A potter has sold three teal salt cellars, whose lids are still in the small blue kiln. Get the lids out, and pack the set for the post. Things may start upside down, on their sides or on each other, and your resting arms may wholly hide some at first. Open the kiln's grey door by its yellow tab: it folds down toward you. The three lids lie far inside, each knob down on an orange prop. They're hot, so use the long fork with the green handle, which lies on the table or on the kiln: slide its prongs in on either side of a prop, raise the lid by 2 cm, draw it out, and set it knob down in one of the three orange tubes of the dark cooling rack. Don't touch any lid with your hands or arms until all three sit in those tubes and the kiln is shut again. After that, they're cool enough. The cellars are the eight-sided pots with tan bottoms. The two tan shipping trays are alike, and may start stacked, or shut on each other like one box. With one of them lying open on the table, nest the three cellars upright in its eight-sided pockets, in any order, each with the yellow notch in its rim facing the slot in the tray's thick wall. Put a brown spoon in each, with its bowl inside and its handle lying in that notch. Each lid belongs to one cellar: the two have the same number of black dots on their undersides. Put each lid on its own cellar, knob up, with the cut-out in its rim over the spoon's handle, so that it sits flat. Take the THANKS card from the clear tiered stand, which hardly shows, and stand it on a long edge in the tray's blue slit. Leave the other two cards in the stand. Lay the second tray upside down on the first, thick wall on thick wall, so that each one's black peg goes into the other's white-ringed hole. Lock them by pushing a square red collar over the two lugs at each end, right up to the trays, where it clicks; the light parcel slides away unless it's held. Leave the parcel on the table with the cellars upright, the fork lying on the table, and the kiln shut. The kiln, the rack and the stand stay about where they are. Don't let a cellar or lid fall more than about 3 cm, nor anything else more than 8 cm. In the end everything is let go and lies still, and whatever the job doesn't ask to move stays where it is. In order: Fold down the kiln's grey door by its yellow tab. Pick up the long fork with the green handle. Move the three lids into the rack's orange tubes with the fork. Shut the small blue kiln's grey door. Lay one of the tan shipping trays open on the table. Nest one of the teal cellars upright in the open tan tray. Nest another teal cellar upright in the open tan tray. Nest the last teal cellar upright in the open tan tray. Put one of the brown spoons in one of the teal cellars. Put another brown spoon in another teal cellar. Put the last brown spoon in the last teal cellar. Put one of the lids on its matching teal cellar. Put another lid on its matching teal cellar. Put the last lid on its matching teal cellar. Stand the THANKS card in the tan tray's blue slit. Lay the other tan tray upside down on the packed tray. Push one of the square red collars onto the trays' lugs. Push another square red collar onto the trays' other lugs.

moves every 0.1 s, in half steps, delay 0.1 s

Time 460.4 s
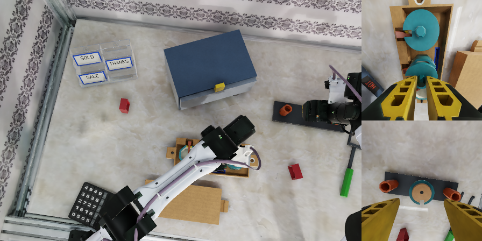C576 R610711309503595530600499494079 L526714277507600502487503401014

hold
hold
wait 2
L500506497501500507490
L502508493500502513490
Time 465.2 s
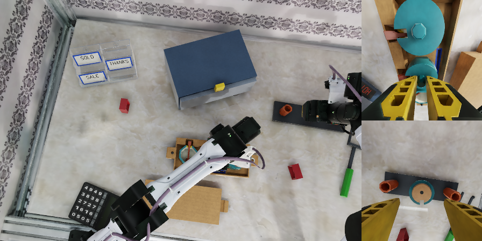C576 R610711309503595530600499494079 L526719277499600500486500401015

L500502500500500500513
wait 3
R503518500497500502500 L501488502502500496500
R505534503494502505500 L501476502503500495500
R505534503494502505500 L501476502503500495500
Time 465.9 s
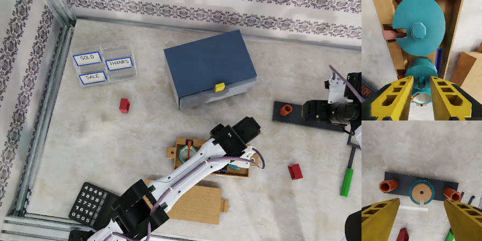C576 R610712309503596529600499494079 L526720276498600500486499401027

R504532505494502505500 L503464500507500492500
R503520508 L503454500507500489500
R503514508498500504500 L503446500509500488500
R505514506 L501440502510500487500
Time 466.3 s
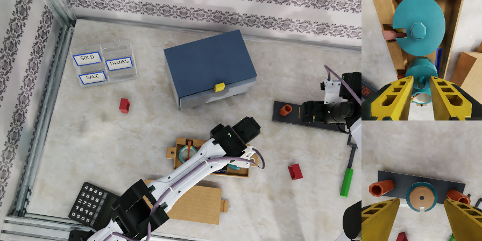C576 R610717309502597525600500494079 L527719277499600500486500401027

R504514505 L501436502510500487500
R502514503 L500438500510500487500
R502512506500500503500 L500442500509500488500
R502514506 L497442500509500488500
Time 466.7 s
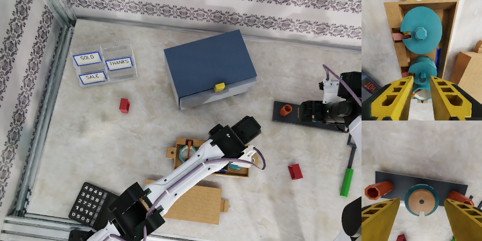C576 R610719310502597524600500494079 L527716277502600502486502401027

R502512506 L497446500509500488500
R502508503 L499450498507500489500
R502502503 L498456497505500491500
R504502502 L498462497507500492500
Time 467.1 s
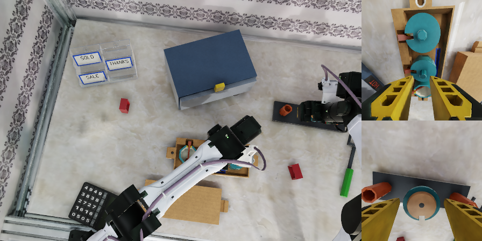C576 R610721310502597524600500494079 L527713277503600503486504401027

R504502502 L498464497505500493500
R504502502 L498464497505500493500
L496466498505500493500
L496476498
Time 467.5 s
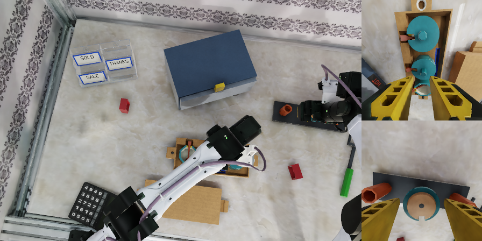C576 R610721310502597524600500494079 L527710277506600505486506401027

L496492498
L497504500
L499510498
L500506500
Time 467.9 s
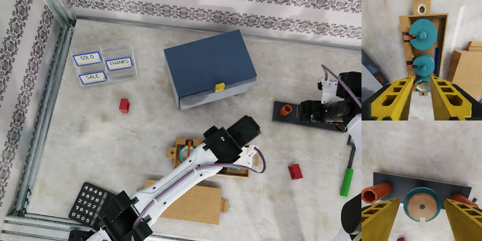C576 R610721310501597524600501494079 L527708277507600506486507401027

L501506502
L500506500
L500506500
L500506500
L501504502
L500504500
L500504500
R500500500497500500460 L501504502
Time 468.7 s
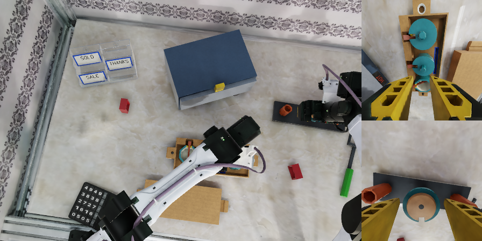C576 R610721310501597524600501494079 L527708277507600506486507401027

R500500500497500500460 L501504502
R498500497497500500460 L501504502
R499500493497500500460 L501504502
R499500493497500500460 L501504502
